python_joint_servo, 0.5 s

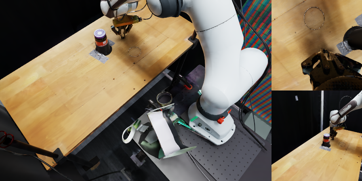R joints 1 45 -6 -91 11 131 12, 660 -38 15, -10 6 -99, 42 91 2, 18. Camera -18 439 851, 35 -30 -89, -65 -76 0
arm.servo_j([0.020, 0.788, -0.108, -1.594, 0.198, 2.290, 0.214])
arm.gripper.move(0.018)

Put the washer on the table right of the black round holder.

arm.servo_j([0.034, 0.806, -0.112, -1.566, 0.183, 2.279, 0.258])
arm.gripper.move(0.000)
